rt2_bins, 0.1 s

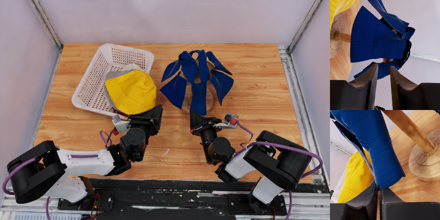R 292 -82 147, 98 19 8, 19 -64 -74, 4. L 283 49 189, 98 -17 -10, 13 14 98, 19. Camera -161 -6 962, 50 3 -87, 3 -100 -2

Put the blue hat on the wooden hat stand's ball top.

0 128 127 128 130 128 128 255 128 128 128 128 128 128 196
